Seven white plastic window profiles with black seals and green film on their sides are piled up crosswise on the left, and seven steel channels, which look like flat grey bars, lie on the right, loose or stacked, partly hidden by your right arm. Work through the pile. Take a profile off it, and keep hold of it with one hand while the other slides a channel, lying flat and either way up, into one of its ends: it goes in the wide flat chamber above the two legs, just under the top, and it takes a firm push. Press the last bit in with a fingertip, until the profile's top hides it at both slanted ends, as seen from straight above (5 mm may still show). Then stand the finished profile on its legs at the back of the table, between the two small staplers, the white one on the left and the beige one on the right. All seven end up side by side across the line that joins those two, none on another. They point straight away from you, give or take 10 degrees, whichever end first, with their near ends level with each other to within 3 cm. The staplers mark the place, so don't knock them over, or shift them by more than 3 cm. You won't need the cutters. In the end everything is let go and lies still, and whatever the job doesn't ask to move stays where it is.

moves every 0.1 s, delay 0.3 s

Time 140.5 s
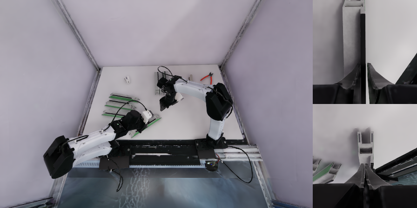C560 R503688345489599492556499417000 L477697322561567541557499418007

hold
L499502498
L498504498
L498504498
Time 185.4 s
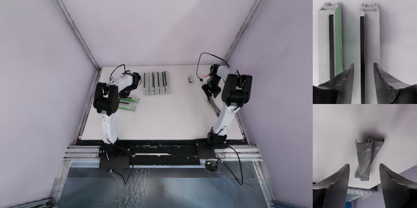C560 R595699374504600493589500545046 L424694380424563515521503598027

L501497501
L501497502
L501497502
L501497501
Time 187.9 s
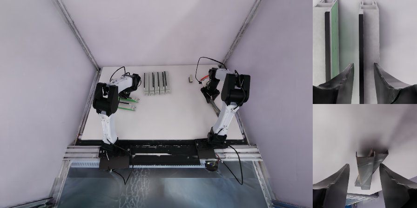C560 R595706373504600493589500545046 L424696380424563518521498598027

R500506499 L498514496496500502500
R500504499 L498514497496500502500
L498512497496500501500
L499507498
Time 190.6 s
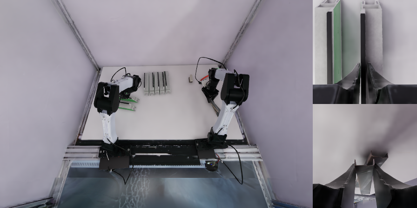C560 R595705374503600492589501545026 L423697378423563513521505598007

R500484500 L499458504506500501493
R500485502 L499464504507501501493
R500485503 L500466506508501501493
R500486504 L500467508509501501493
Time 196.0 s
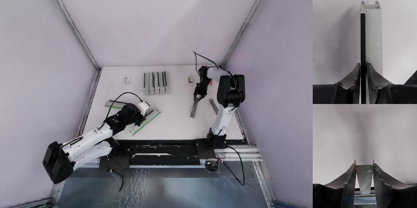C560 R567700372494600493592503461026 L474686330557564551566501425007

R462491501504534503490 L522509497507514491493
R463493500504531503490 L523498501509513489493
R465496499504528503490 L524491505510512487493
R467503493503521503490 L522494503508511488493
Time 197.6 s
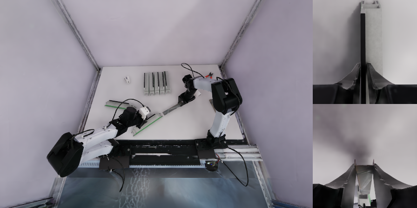C560 R539706366490599502552507415026 L475699330563562546559501419007

L500506493497503501493
L500506493498503501493
L500505493498503501493
L500505493498503501493
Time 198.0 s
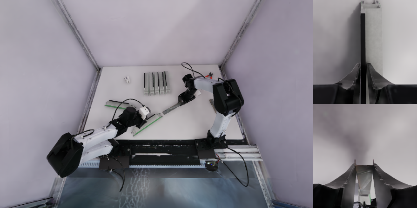C560 R538705366489599504553509416026 L475699330563562546559500419007

L500505494498502501493
L500506494
L499505495
L499505496
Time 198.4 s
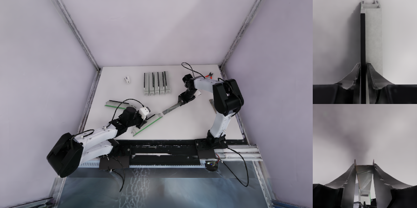C560 R538705366489599504553509416026 L475699330564562545558500418007

L499505496
L499504497
L499504497
L499504497
L499504497
L498504497
L499504497
L498504497
L498504497
L498504497
L498504497
L499504497
L498504498
L498504498
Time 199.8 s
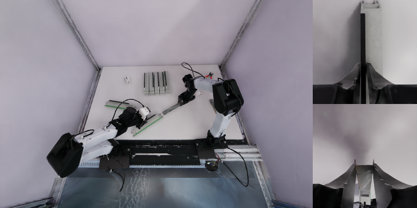C560 R538705366489599503553509415026 L475699330564562545557500418007

R495499499500502501490 L499503499
R490499497499503501490 L500501500500500500493
R486499495
R485499493
R486499493499501501490
R487499493
R490500495500501500490
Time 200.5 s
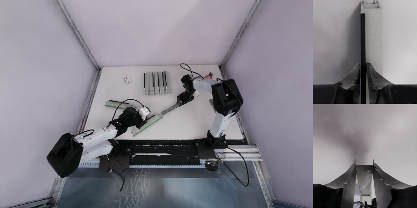C560 R535705365489599503552508415026 L475699330565562545557500418007

R493500496500501499490
R497501498501501498490
R500501500501502498490
R502501500501500497490
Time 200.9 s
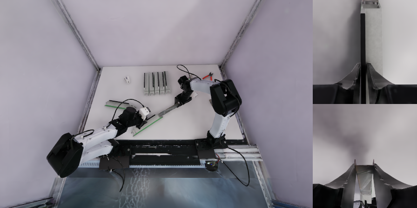C560 R531705363489599503553508416026 L475699330565562545557500418007

R503501500501498498490
R502501500501499498490
R502501500501499497490
R502501500501499497490
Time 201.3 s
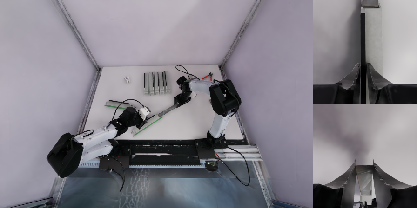C560 R530705362490599503553508416026 L475699330565562545557500418007

R502501500501499497490
R503501500501499497490
R503501500
R503501500
R503500500
R503500500
R503500501
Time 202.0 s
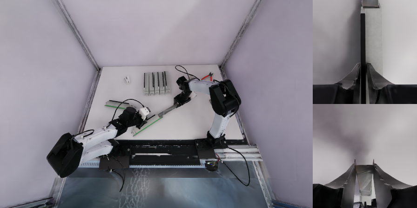C560 R530705362490599504554508416026 L475699330565562545557500418007

R502500501
R502499502
R502499502
R502500502
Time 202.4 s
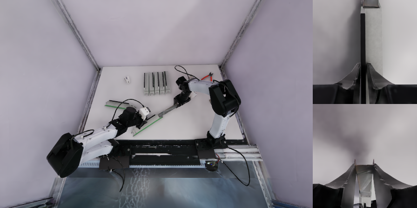C560 R530705362492600504554508416026 L475699330565562545557500418007

R502499502
R499499501500500498490
R497499500499500497490
R495499499499500496490
R493499498498500495490
R492500496497500495490
R491500495497500495490
R488500492496501496490
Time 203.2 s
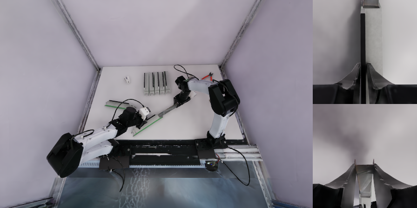C560 R530705363495600504555506417026 L475699330565562545557500418007

R486500490496502497490
R478499484497502499490
R471500478497503500490
R466499475497503502490
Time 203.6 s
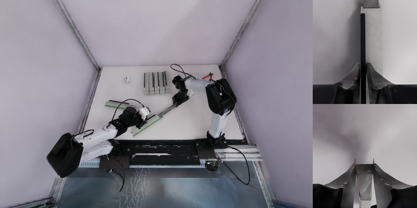C560 R528705363503600503558501418026 L475699330565562545557500418007

R463498473497503502490
R464498474497504503490
R465497474497505503490
R475497481496505504490
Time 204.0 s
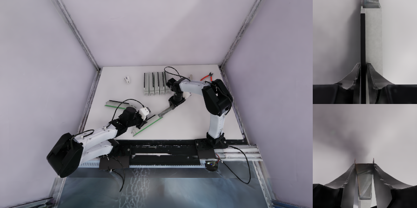C560 R522705358505600503559500419026 L475699330565562544556500417007

R478498484495504506490
R480498486494503507490
R482497488494503508490
R492500496493503509514
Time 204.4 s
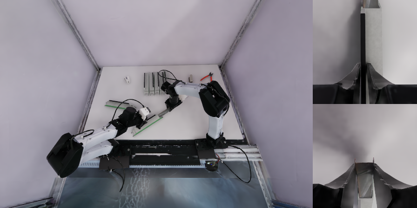C560 R517705355509599506558499418026 L475699329565562544556500417007

R502502503492503511513
R516505512491503513512
R531508522491502513500
R535509523492501512500
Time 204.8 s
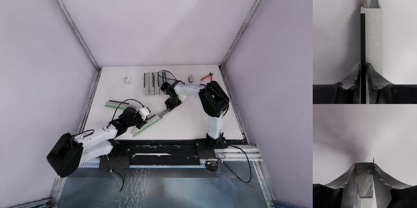C560 R516705354509600505558499418031 L475699329565562544556500417007

R528507518493498511500
R513505506494496509500
R501503499496495508500
R495500496497496507500
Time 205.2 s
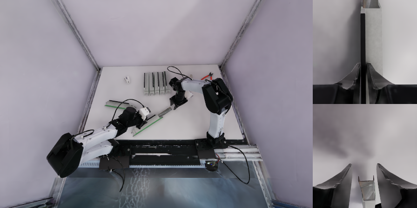C560 R528708363501600497552497415037 L475699329565562544556500417007

R494499497498498507500
R495499497498499506500
R495499497498500506500
R495499497498500505500
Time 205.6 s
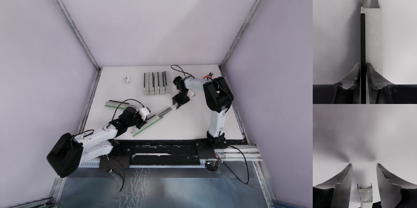C560 R530708363499600495555497417037 L475699329565562544556500417007

R497500497498501504500
hold
hold
R502499501
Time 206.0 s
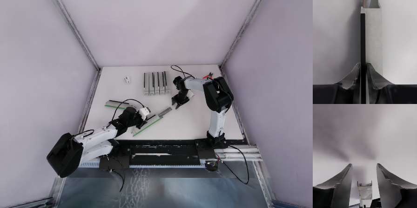C560 R528708362495600494557498418037 L475699329565562544556500417007

R501499501
R501499501
hold
hold
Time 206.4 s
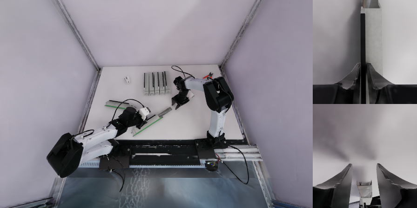C560 R528709362493600493556498417037 L475699329565562544556500417007

R496499498501500499462
R492499496501499499462
R486499492501499499476
R482500489
R476497484499500502500
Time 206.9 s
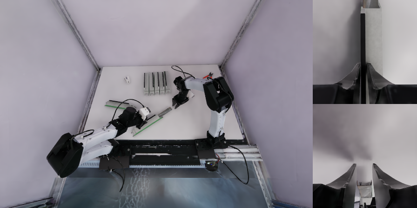C560 R528709362493600493556498417012 L475699329565562544556500417007

R474495481497500504500
R472491480496501507500
R470489479495500509500
R467489478496500508500
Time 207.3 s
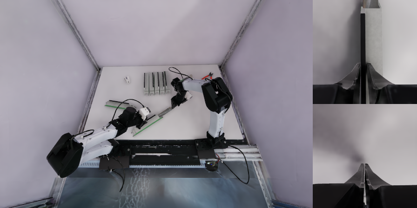C560 R524709359493599492557498418000 L475699329565562544556500417007

R462489475496500508500
R459489474497500507500
R459490475498500507500
R460490476499500506500
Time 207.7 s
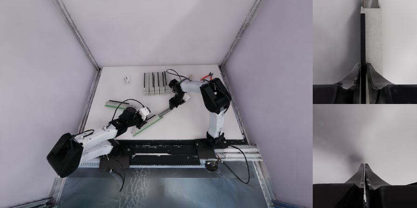C560 R519709355491599490557497418000 L475699329565562544556500417007

R460490477499501506500
R460490477499501506500
R459490478499501506500
R459490479499501506500
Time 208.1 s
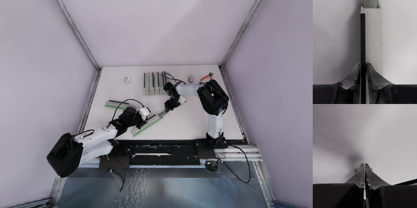C560 R511708350490599489558497419000 L475699329565562544556500417007

R457490479499501506500
R462489483499500507500
R467490487498500509500
R492493502501501502500
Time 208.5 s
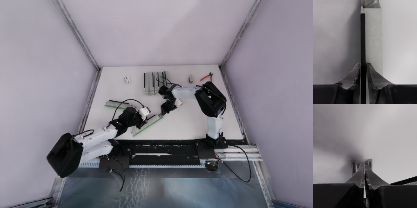C560 R503708343490599490558498418000 L475699329565562544556500417007

R515496516505501495500
R520494520505501495500
R523492521504500496500
R517491517503500497538
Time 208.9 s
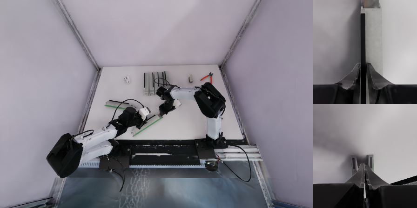C560 R502708343491599491557498418000 L475699329565562544556500417007

R509491508503499498538
R502491503503498499531
R500490502503498500500
R499490502503498500500
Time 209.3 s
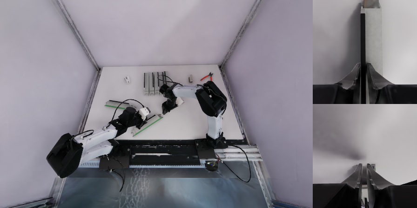C560 R508708348493599492554497416021 L475699329565562544556500417007

R499490502503498500500
R499491502
R499494502
R498497501
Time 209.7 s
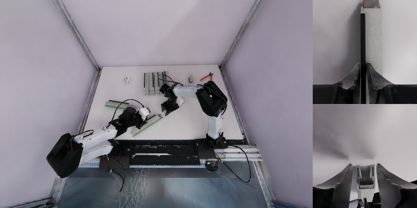C560 R509708348494600493555498416037 L475699329565562544556500417007

R498499500
R498500500
R498500500
R498500499
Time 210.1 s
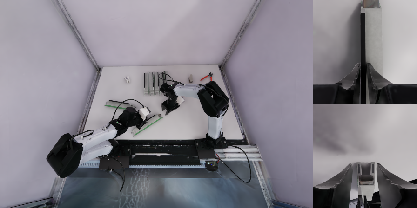C560 R509706349494600495556499417037 L475699329565562544556500417007

hold
hold
hold
hold
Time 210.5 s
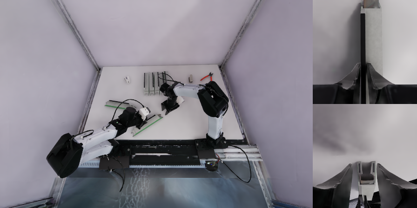C560 R508706349494600495556499417037 L475699329565562544556500417007

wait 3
R498500496498501501462
R496499492496501502462
R490499489496501502476
R484499485497501502500
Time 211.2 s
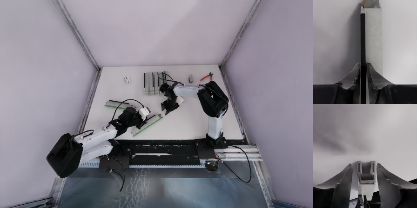C560 R508706349494600495556499417031 L475699329565562544556500417007

R480499483498501502500
R478499483499502502500
R476498486498502506500
R474495489497503509500
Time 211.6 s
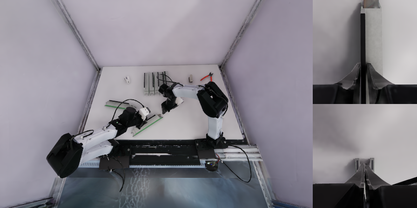C560 R506705346493600494557499418000 L475699329565562544556500417007

R472493489496502511500
R466491485495501513500
R461490482495499514500
R460489481496499515500
